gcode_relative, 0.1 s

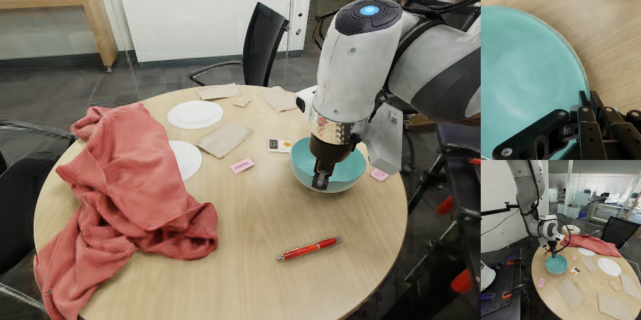R 451 72 57, 0 -19 -98, 0 98 -19, 5. Camera 453 497 459, 30 -70 -65, -92 -39 -1

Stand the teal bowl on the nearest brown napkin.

G91 G1 X-0.1 Y-1.2 Z2.2 A0.0 B0.0 C0.0 S0.3
